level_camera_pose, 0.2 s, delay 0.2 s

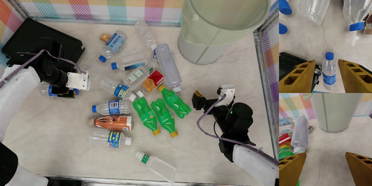R 276 680 218, -16 43 89, 99 11 13, 93. L -258 666 239, 16 98 10, -6 11 -99, 52. Camera 753, 0 95 30, 100 0 0
R569670304484543589599511513093 L435667310516598510494511401052

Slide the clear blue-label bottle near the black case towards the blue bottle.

L431664307512598516487517402054
